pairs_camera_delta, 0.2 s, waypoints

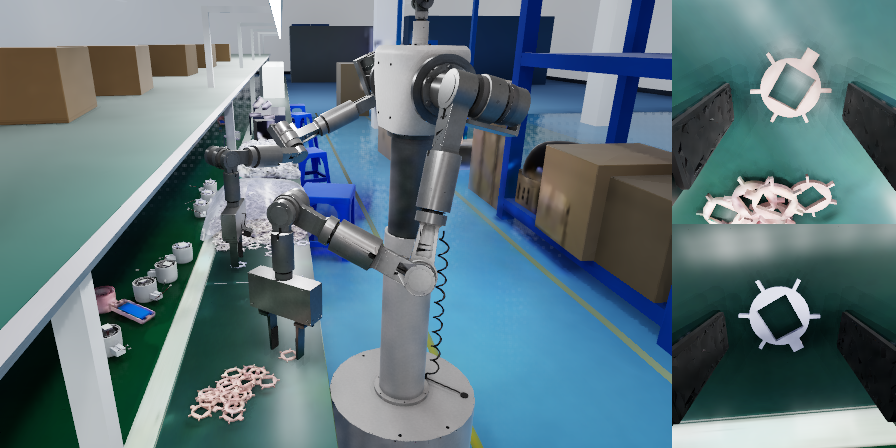R -312 107 1563, 0 94 34, 0 34 -94, 63. L -109 275 1107, 0 94 34, 85 18 -50, 63. Base. Camera 663, 0 -94 -34

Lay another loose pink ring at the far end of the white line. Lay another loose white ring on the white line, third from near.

R: position x=+0 y=+6 z=+1 rotation rx=+0.5 ry=+0.1 rz=+0.0 grip=-1 | L: position x=+0 y=+5 z=+2 rotation rx=-0.2 ry=+0.2 rz=+0.0 grip=-1 | base forward=+0 left=+0 turn_left=+0.0
